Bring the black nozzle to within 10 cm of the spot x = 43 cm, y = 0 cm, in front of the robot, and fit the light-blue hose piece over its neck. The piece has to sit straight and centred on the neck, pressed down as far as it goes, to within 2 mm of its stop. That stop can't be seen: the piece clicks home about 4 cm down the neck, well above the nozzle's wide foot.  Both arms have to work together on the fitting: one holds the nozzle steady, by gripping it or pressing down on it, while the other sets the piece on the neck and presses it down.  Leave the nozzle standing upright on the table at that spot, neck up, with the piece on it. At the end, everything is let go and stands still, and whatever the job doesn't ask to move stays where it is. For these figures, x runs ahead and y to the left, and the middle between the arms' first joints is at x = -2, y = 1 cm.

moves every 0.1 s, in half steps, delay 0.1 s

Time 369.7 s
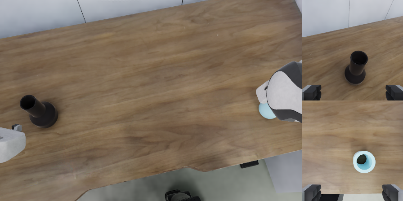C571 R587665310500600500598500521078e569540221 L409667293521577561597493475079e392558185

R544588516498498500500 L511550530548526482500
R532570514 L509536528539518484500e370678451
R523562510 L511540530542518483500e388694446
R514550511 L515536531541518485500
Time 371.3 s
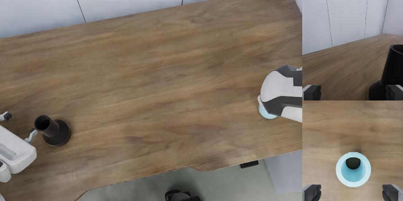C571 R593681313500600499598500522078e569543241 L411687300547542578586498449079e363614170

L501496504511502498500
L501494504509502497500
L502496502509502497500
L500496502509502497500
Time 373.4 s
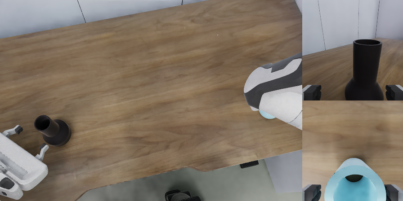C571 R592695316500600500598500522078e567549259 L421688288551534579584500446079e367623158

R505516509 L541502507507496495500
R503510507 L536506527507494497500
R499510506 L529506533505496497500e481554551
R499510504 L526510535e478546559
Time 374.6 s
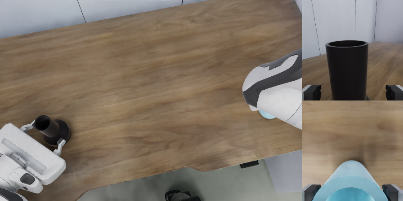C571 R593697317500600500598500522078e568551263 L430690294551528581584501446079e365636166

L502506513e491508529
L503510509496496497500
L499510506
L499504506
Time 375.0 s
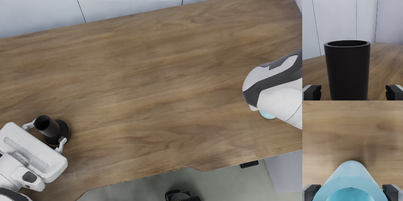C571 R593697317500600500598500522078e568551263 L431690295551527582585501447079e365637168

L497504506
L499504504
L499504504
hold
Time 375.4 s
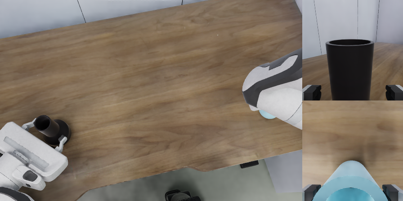C571 R593697317500600500598500522078e568551263 L430691296550527582586500448079e365637169

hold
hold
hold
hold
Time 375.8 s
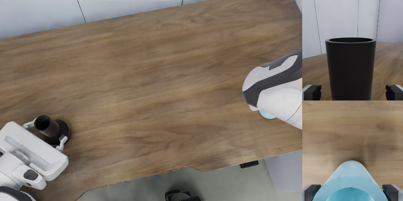C571 R593697317500600500598500522078e568551263 L430691296550528582586500448079e364637170

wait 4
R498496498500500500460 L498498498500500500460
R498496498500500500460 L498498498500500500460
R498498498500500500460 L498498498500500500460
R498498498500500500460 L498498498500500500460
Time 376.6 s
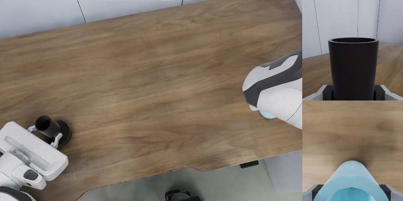C571 R593697317500600500598500522063e568551263 L430691296550528582586500448043e364637170

R498498498500500500460 L498498498500500500460
L498498498500500500460
R498472498 L498490498
R499444496 L498482498
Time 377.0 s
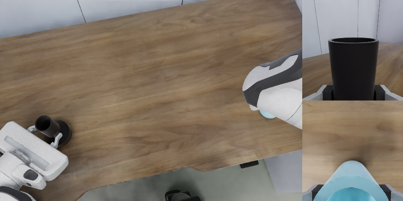C571 R593697317500600500598500522063e568550261 L430691296550528582586500448043e364637170

R491418494 L511474504500506500490
R483400493 L525466508500512500490
R477392492 L539462511498518500490
R482420489 L537472506496518501490
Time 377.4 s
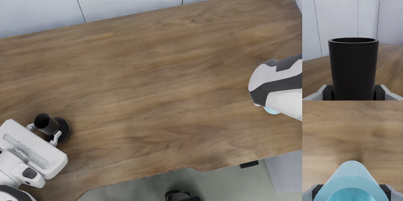C571 R591685318500600500597499523063e567546251 L431687298551525582585500447043e364636171

R471426489 L556482514496524501490
R464432488 L573490523493530503490
R453430490 L590492532494536501490
R465446494 L570498528493528503490
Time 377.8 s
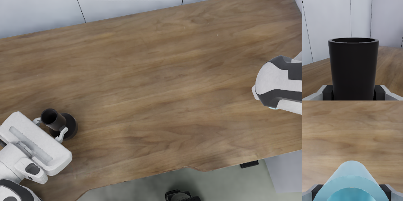C571 R586674318499600501597501523063e568542237 L440683300560525576578501438043e362634178

R454450494 L569504534493528503490
R444452494 L571508537493530503490
R432452494 L580508540493532503490
R448462495 L561508533496526501490
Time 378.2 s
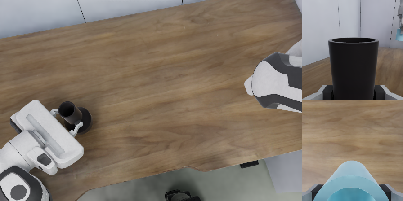C571 R578667318498600501597502523063e568540229 L450683305570526567569501428043e360633190

R444464496 L567510536496526501490
R440466496497502495490 L573512537496528501490
R430466496497502493490 L584512543496532499490
R446474497497504493490 L567508536496524499490
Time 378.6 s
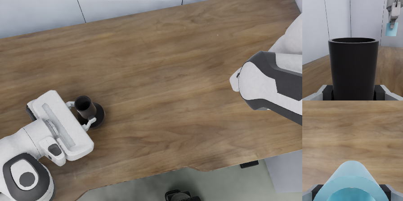C571 R567662318498600501597502524063e568540224 L460684308577528557559502419043e360632201

R441474498499504494490 L572512543496524497490
R437476499499504496490 L578514544497526495490
R425474501499504496490 L587518548497530495490
R441480502497504495490 L570514541497522493490
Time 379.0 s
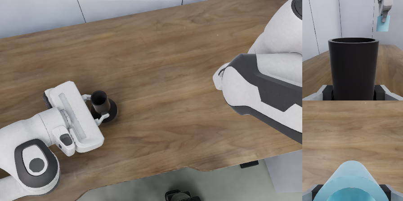C571 R557659318498600501597501525063e567540221 L469686313584530546547502412043e362632212

R437480503496506497490 L559514537497516491490
R430478506496506497490 L547514531497514491490
R417478510496506497490 L542514526497514491490
R435480509498506498490 L533508520499510492490
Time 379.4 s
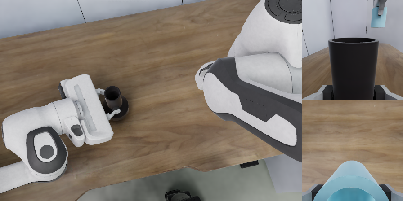C571 R546657317499600501597501525063e566540220 L476689316587531539540501408043e364634219

R431484510498506498490 L529508517499508492490
R429486510496506497490 L528508515499508492490
R417486510496508497490 L526510513501508492490
R433490511496506497490 L524508512501506492490
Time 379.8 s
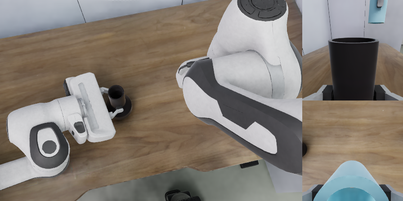C571 R535654317498600502597501525063e564540220 L477690317588531536537500407043e365636221

R429496514496506497490 L522504512501506492490e509512520
R424500515494506497490 L521502510503504494490e509506520
R412504517494506497490 L519502509503504494490
R428506518493506495490 L517502507
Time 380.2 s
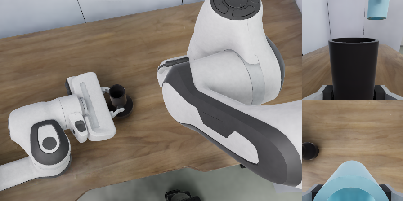C571 R525652316498600503597501525063e563540220 L478691318589529535537500407043e366637222

R424510519493506495490 L515502507
R417512520492506497490 L515502507e505498517
R407514522494508497490 L511502506e505496515
R426514520494506497490 L508500503
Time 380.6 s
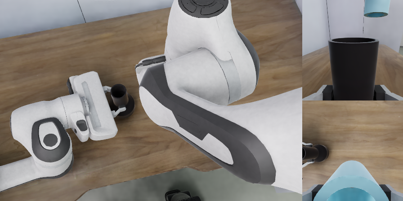C571 R514651317498600503597501525063e560540224 L480691319590528534536500407043e366637224

R422518519494506497490
R417520520494506497490
R405520520494508497490 L496500497
R424518519494506497490 L496500497
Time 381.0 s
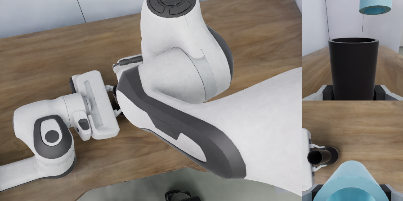C571 R503652317499600502597501525063e557540228 L480691319590527534535500406043e367636225

R420524519494506497490 L496500497
R424528517494506497490 L496500497
R424530517495506495490 L496500497
R428530518495506495490 L496500497
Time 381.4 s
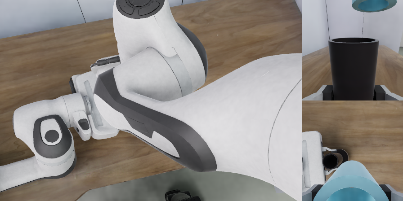C571 R492653316498600502597501525063e553541233 L480691319590527534535500406043e367636225

R444526519497506495490 L496500497
R456528521497506495490 L496500497
R464528520499506496490 L496500497
R468526519499504496490 L496500497
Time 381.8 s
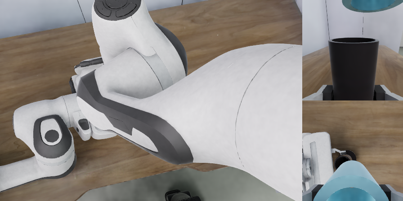C571 R485655316498600500597502524063e550542237 L480691319590527534535500406043e367636225

R470526519499504494490 L496500497
R472524520501504494490 L496500497
R475526518501504494490
R477528518501504494490
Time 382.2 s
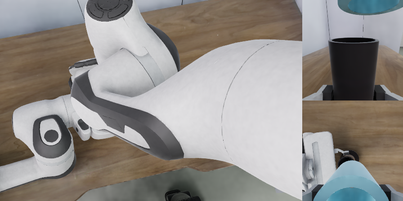C571 R482657316498600499597502524063e548543239 L480691319590527535536500407043e367636225

R477530518501504496490 L501500496
R480526521501504496490 L503500496
R484524522503504496490 L503500496
R488520522503504496490 L503500496
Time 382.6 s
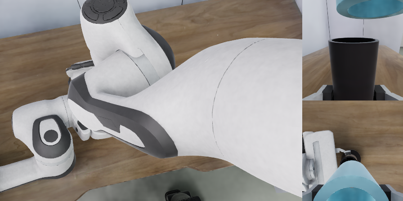C571 R481658316498600499597502524063e547543240 L480691319590527535536500407043e367636224

R488518520503504494490 L503500496
R490516521503504494490 L503500496
R490516521503504494490
R489516516
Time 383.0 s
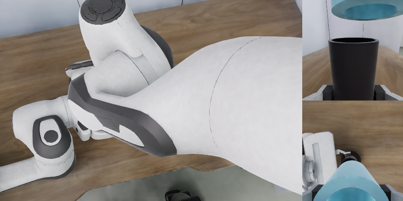C571 R481659317499600500597501523063e547544242 L480691319590527534536500407043e367636224

R492514513
R497508508
R501502504
R504496501
